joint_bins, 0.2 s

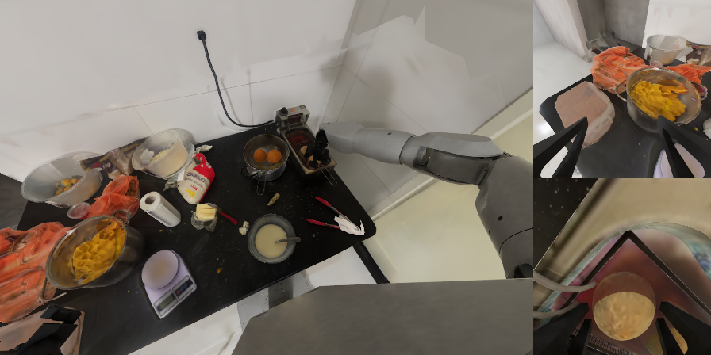R joints -59 -51 87 65 24 27 59, 631 -406 93, 0 0 -100, 69 73 0, 68. L joints -33 -1 40 -131 28 36 -17, 292 588 285, 64 64 -42, 71 -71 0, 89. Torso joints -122. Base. Head -20 58. Camera 178 36 834, 51 -19 -84, -34 -94 0

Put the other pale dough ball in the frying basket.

128 128 128 128 128 128 128 229 128 128 128 128 128 128 128 253 128 128 128 128 128 128
